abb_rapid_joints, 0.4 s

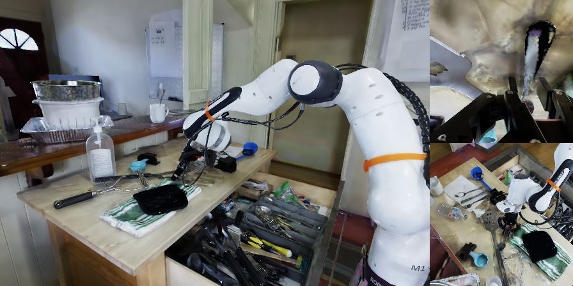R joints -15 36 17 -99 31 157 -68, 771 29 15, 44 34 -83, -60 80 0, 29. Camera 15 626 464, 64 -71 -30, -74 -67 2
MoveAbsJ [-15.4,35.6,17.2,-99.2,31.4,157.5,-67.8], vmax, fine, tool0;
g_MoveTo 29.2;

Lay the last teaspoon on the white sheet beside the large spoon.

MoveAbsJ [-15.6,35.7,17.4,-99.3,31.6,157.3,-68.3], vmax, fine, tool0;
g_MoveTo 0.4;
